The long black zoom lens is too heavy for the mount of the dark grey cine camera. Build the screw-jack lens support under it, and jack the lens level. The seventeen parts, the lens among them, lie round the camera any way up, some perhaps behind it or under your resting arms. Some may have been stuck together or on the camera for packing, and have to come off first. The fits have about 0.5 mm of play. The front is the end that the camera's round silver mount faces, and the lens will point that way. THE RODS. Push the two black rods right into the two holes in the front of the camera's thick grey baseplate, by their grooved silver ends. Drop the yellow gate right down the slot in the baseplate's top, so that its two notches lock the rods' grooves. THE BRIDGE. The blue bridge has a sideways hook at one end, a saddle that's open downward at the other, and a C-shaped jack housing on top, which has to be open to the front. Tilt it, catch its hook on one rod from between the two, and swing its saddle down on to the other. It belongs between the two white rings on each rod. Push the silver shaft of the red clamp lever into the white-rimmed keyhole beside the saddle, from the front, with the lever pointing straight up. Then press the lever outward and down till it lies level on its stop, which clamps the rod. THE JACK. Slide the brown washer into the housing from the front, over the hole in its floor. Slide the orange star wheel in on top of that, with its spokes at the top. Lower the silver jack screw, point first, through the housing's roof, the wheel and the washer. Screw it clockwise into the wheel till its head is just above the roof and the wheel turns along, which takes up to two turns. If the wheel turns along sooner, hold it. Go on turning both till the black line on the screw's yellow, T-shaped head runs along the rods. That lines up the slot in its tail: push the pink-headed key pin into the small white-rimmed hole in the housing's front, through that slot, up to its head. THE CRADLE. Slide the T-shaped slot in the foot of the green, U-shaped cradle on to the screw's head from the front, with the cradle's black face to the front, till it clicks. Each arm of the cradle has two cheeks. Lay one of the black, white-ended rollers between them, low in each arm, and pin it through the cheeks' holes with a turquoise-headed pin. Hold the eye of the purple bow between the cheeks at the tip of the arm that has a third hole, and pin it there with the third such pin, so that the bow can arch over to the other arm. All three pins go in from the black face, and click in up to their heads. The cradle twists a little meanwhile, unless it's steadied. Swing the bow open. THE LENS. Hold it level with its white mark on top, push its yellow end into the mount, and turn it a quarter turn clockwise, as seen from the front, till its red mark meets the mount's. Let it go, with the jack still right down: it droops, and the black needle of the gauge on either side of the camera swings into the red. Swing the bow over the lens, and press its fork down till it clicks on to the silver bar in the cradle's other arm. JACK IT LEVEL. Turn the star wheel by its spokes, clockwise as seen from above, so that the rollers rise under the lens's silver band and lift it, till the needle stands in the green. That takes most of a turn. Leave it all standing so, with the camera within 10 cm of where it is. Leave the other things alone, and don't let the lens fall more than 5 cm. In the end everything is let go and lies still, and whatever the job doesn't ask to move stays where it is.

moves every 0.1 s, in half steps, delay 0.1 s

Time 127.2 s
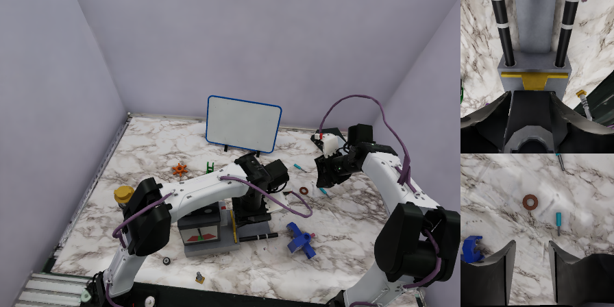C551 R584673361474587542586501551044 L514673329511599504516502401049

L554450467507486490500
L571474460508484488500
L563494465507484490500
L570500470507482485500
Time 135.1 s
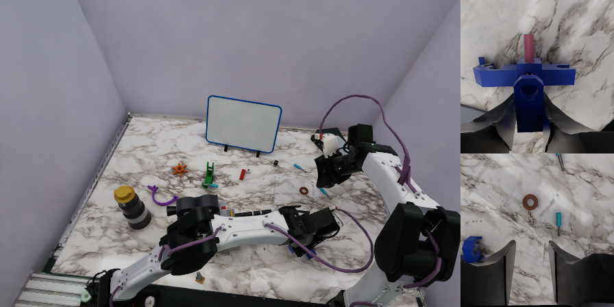C551 R584673361474587542586501551044 L563694315546586524546500411028

L501498496498500499486
L501496496498500499486
L501496496
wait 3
L500470500
L498442499
L490416505503502499490
L489392513508504494490
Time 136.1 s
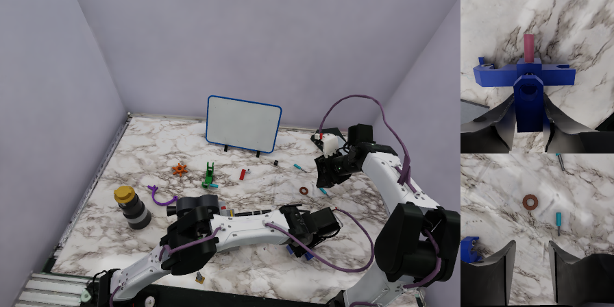C551 R584673361474587542586501551044 L561692314542588522546500411028

L466386527516512495490
L445372541523518495490
L430370556530524491490
L421378565533524489490
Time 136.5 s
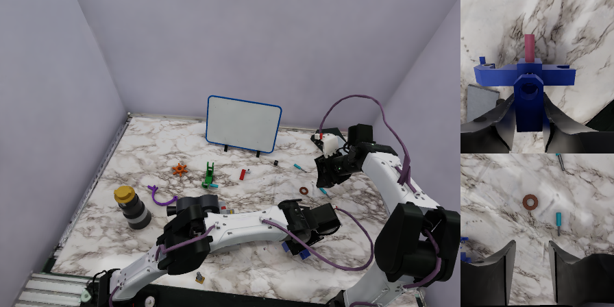C551 R584673361474587542586501551044 L554685316539589522539506408028

L429402566533524489490
L440432565535526490490
L444454564537526490490
L445464560536526492490
